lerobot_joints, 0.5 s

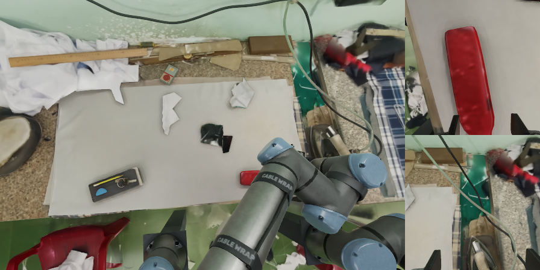R joints -73 -53 -112 -77 81 15, 376 -371 435, 50 -1 -87, -1 -100 1, 88. L joints -138 -103 -107 -67 97 -125, 263 -139 120, 2 17 -99, 97 -24 -2, 56. Camera 268 184 850, 21 -6 -98, -8 -100 4
{"right_j1.pos": -72.5, "right_j2.pos": -52.9, "right_j3.pos": -111.8, "right_j4.pos": -76.6, "right_j5.pos": 80.7, "right_j6.pos": 15.4, "right_grip.pos": 100, "left_j1.pos": -138.2, "left_j2.pos": -103.5, "left_j3.pos": -106.6, "left_j4.pos": -66.6, "left_j5.pos": 97.1, "left_j6.pos": -125.1, "left_grip.pos": 64}

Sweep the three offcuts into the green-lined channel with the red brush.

{"right_j1.pos": -72.5, "right_j2.pos": -52.9, "right_j3.pos": -111.8, "right_j4.pos": -76.6, "right_j5.pos": 80.7, "right_j6.pos": 15.4, "right_grip.pos": 100, "left_j1.pos": -144.1, "left_j2.pos": -112.5, "left_j3.pos": -93.8, "left_j4.pos": -73.6, "left_j5.pos": 96.0, "left_j6.pos": -148.3, "left_grip.pos": 64}
